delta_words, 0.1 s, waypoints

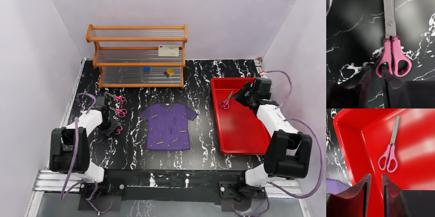R 360 817 552, -4 64 77, 84 44 -32, 17. L -262 931 411, -12 97 19, 60 -9 79, 17. Camera 947, -1 86 51, 100 1 0

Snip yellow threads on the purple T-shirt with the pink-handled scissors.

R right 0 tipaway 0 close 1 L down 3 near 1 tipaway 0 close 2
